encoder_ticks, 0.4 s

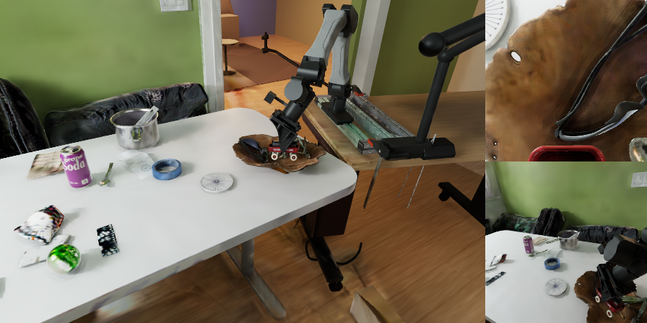R joints 48 110 69 -23 22 64, 304 295 76, 54 5 -84, -29 -93 -24, 47. Camera 566 1168 566, -12 -85 -52, -99 14 0
2591,3299,2828,1787,2295,2778,47

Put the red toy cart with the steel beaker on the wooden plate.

2582,3330,2824,1798,2281,2767,1
